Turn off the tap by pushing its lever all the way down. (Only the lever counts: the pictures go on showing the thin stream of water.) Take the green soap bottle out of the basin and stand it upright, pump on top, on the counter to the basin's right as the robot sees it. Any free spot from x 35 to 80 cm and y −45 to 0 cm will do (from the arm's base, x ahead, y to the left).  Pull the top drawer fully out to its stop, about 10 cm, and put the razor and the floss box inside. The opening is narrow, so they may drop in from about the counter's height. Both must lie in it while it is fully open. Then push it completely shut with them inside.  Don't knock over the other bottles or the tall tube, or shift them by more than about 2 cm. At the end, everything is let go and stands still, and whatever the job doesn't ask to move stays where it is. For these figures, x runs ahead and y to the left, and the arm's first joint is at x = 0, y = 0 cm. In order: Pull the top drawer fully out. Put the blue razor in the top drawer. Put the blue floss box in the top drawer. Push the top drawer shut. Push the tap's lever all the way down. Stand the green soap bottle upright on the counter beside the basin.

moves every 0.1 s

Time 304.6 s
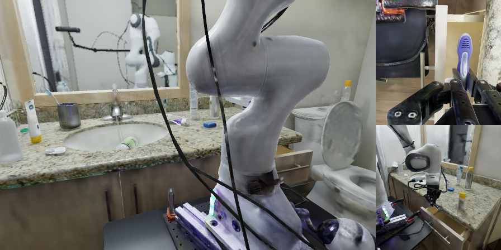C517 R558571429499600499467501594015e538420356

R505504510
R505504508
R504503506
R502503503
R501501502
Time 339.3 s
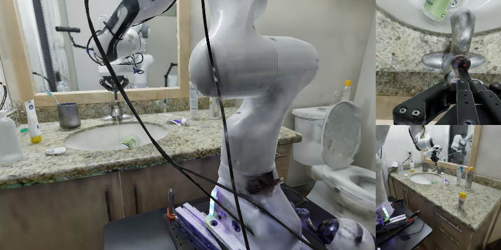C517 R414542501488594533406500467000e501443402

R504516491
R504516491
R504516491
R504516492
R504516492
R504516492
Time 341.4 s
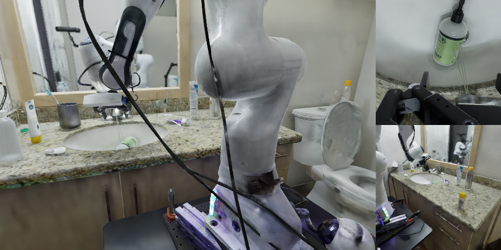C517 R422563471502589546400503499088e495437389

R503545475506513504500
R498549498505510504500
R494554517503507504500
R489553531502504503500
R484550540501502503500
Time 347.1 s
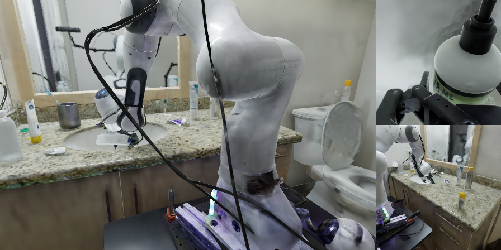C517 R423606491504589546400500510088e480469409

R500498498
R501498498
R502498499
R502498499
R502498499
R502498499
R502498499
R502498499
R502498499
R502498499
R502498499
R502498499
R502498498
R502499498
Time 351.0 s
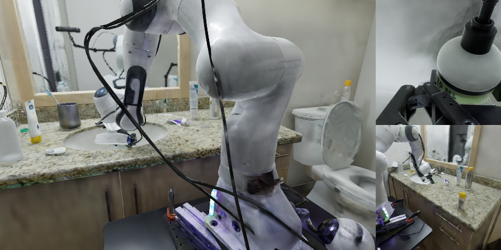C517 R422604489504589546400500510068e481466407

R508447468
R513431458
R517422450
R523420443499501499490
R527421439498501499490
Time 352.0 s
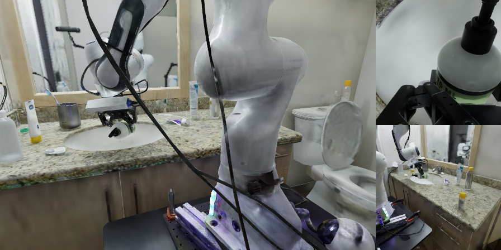C517 R436569448510597521401510500068e501431383

R552488458470485491490
R551483478469485492490
R551478493469485492490
R550471511469485493490
R548466524469486493490
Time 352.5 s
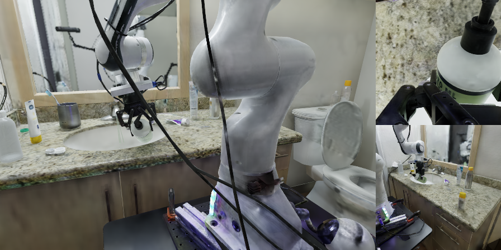C517 R459563436524595482405519474068e508428381

R547463536468486493490
R547464543467487492490
R549469546467487492490
R551473547467488491490
R556479542468487490490
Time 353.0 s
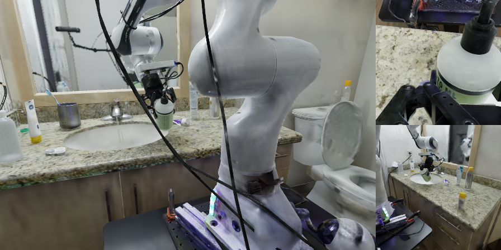C517 R480548443540576449414511450068e509434393

R561483538469487489490
R558493530472488489490
R554500523476490490490
R543514520483492491490
R534524518488494493490
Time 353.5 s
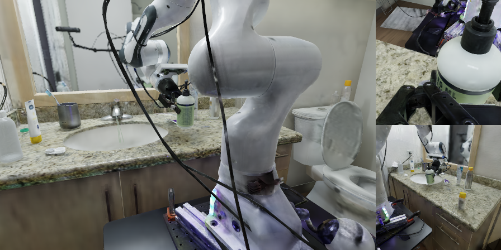C517 R499546446555550433423498436068e508445407

R522527518494496494490
R514525518498498496490
R509516519501499496490
R507508520503499497490
R507503520504499497490
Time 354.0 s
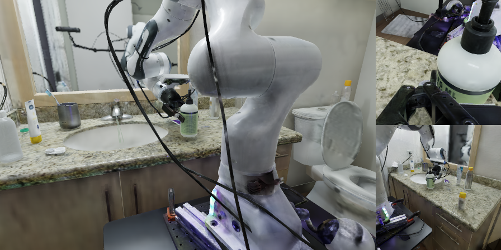C517 R502553446557544431424495435068e507451412

R507501520504499497490
R508501519504499497490
R508501518504499497490
R507502515503499497490
R504502510
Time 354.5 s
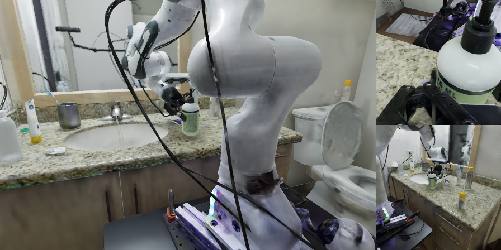C517 R504553450558545433425499434068e507452413

R501502505
hold
hold
R499499499
R500498499
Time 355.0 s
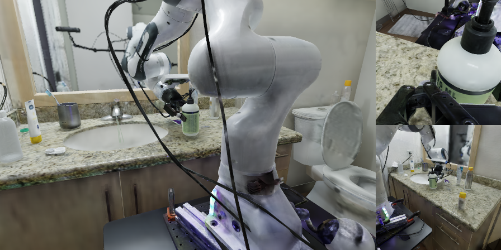C517 R503554451559545433425499433068e506453413

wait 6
R500503499
R500506499
R500509499
R500512499
R500515499
R500517499
R500515500
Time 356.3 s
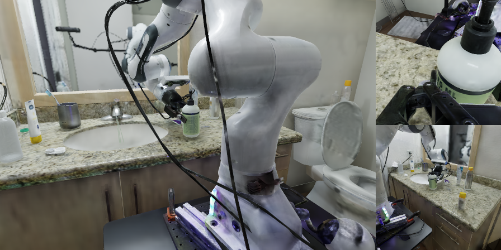C517 R504555450560543432425499434068e506454414

R500513501
R499511502
R499510503
R499510503
R499510503
R499510502
R499510502
R499510502
R499509502
R500504500502500502520
R500499499502500501520
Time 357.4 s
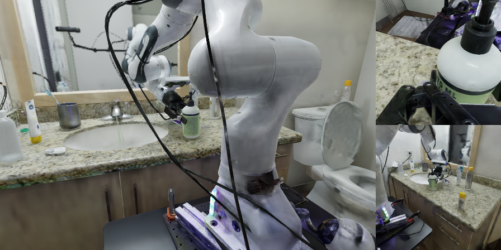C517 R504556451559544433425500434071e505454414

R500499499502500501520
R501497496500500501513
R496490502499500500505
R490485508
R480476519
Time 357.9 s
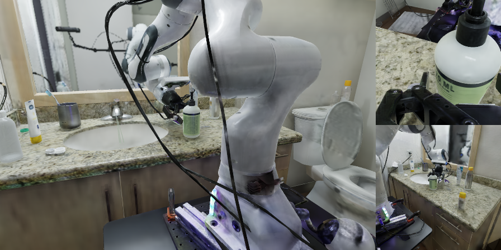C517 R503557453559547434425501434088e505455414

R472469527
R469462529497500500500
R469459528496500500500
R476464521495500500500
R483469515494500500500
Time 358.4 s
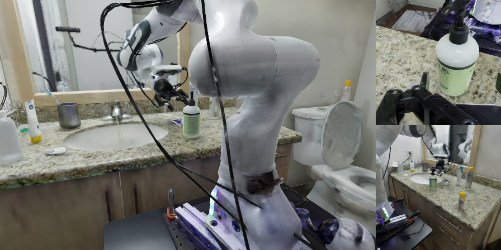C517 R493546463559549436425503434088e501460416

R491479508494500500500
R496486503494500500500
R498490500494500500500
R499490498494500500500
R499490497495499500500
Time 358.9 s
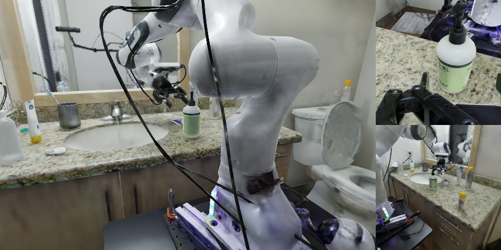C517 R492543465559547434425502434088e500463417

R499491498496499501500
R499493498
R500496498
R500498498
hold
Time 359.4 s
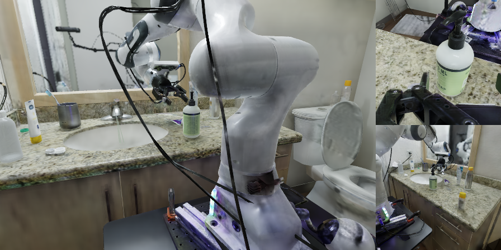C517 R491541464559546434425500433088e499464418

hold
hold
hold
hold
hold
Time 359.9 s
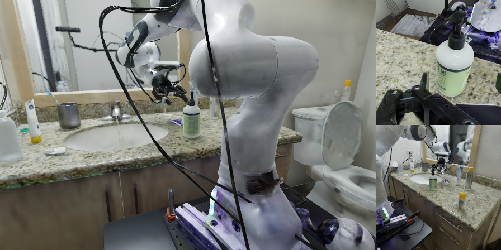C517 R491541464559545433425500433088e499464418

hold
hold
hold
hold
hold
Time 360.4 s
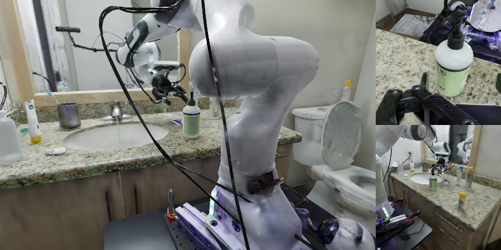C517 R491541464559546433425499434088e499464418

done
